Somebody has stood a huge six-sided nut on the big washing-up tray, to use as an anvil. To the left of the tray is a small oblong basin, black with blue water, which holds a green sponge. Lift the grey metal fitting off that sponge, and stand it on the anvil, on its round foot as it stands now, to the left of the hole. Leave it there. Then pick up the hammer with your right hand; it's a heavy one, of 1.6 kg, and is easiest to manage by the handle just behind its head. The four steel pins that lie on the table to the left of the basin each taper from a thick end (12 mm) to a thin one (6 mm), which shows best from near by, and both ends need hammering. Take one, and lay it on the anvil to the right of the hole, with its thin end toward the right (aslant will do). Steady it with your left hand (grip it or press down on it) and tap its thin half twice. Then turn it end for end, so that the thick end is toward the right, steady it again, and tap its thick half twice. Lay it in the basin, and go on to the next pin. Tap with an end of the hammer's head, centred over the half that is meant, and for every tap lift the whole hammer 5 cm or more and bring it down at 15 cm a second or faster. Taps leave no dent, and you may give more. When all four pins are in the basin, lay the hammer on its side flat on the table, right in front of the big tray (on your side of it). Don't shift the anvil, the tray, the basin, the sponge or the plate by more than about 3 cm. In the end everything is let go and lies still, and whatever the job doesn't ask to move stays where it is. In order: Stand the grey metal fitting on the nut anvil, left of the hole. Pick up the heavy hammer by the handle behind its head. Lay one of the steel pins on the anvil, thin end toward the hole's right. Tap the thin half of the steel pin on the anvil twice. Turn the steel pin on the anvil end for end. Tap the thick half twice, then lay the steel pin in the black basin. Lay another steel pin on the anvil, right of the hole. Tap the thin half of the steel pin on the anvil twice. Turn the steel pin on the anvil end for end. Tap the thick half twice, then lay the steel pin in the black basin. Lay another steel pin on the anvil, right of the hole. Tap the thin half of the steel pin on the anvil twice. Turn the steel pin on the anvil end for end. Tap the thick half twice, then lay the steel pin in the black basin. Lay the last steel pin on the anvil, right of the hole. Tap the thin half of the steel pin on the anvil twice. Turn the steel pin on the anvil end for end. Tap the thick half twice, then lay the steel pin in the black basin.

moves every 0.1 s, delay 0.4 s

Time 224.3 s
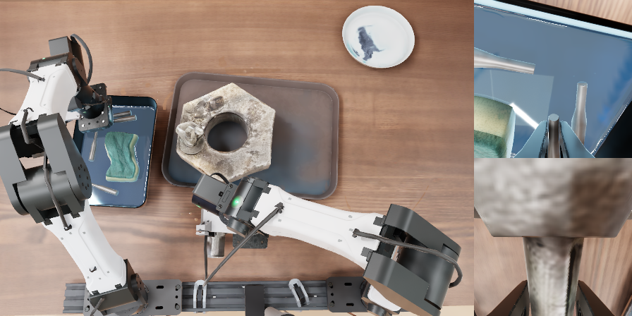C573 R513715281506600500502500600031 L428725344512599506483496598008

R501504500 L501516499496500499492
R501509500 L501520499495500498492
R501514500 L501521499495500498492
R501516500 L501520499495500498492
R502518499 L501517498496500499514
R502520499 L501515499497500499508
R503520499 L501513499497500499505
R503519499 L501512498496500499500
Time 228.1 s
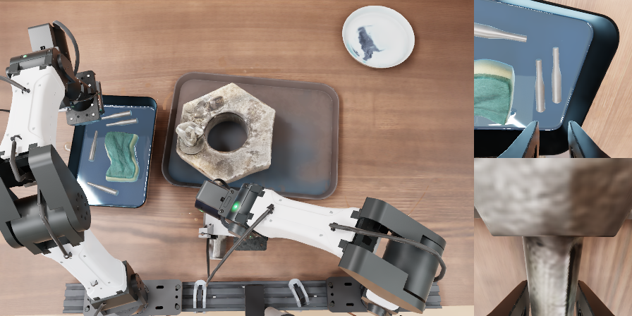C573 R513725281507600500502500600031 L428707345509597521483481597021

R504504498
R504504498
R504494498
R504484498
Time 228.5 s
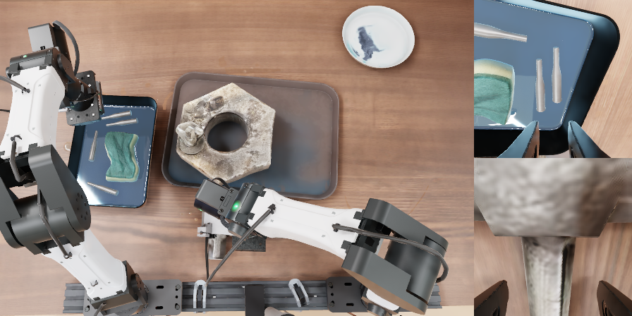C573 R512724281505600501502499600060 L428707345509597521483481597021

R502466499
R497452501
R494454503
R495463502
R499480500
R501492500
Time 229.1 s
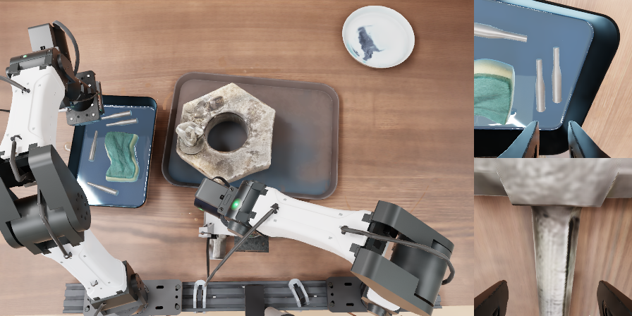C573 R514718280508600499502500600060 L428707345509597521483481597021

R501497499
R502498499
R502498499
R501498499
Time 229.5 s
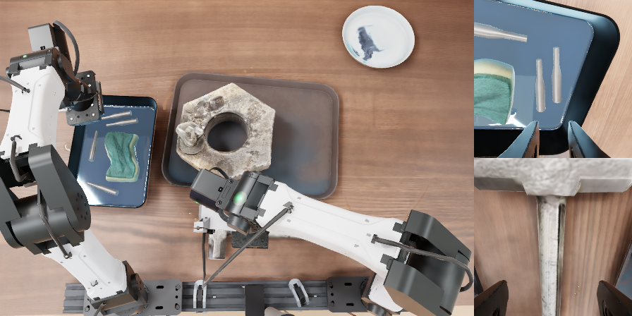C573 R512707281505600501502499600060 L428707345509597521483481597021

hold
hold
hold
hold
hold
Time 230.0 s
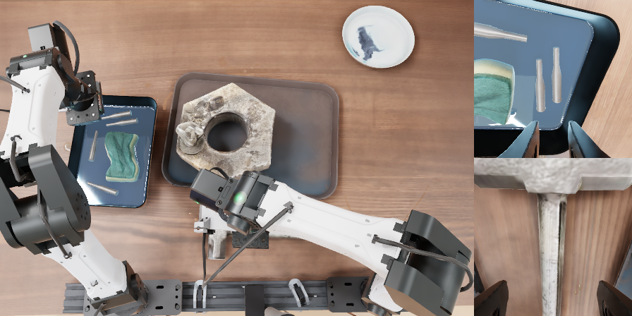C573 R512707281506600501502499600060 L428707345509597521483481597021

hold
hold
hold
hold
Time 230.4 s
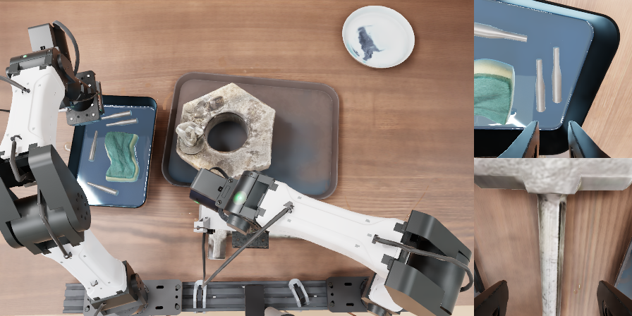C573 R512706281506600501502499600060 L428707345509597521483481597021

hold
hold
hold
hold
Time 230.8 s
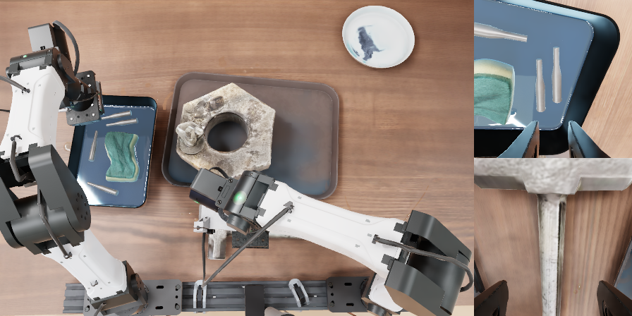C573 R512706281506600501502499600060 L428707345509597521483481597021

hold
hold
hold
hold
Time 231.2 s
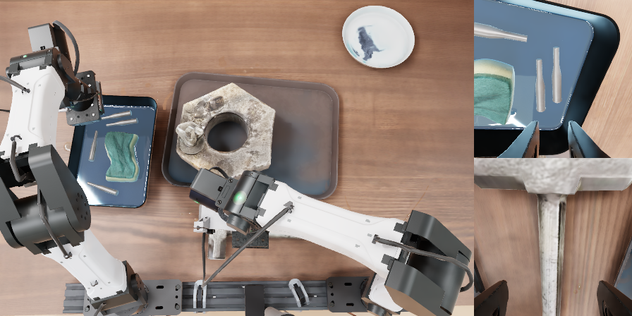C573 R512706281506600501502499600060 L428707345509597521483481597021

done
